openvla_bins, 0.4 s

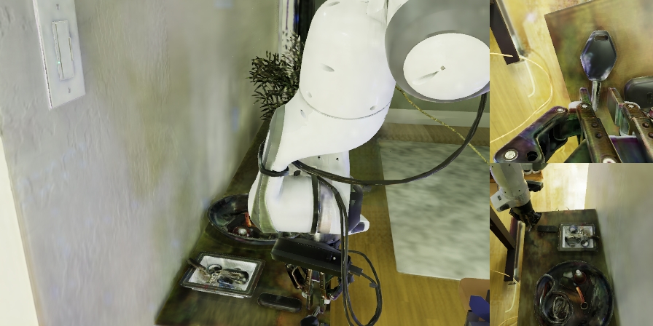R 145 287 922, 0 93 36, -89 -16 42, 23. Camera 622, 0 -93 -36

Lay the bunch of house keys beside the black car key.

111 90 124 140 85 115 85
